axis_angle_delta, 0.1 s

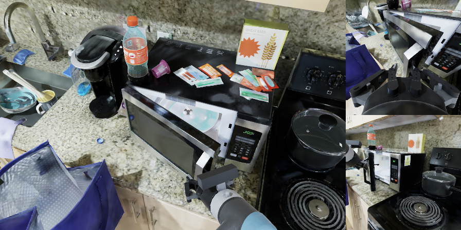R 520 66 196, 61 55 -57, 67 -74 0, 40. Camera 148 1 859, 63 24 -74, 36 -93 0

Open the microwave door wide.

position: -2.1 1.2 0.2; rotation: -0.14 -0.15 -0.98 2.7
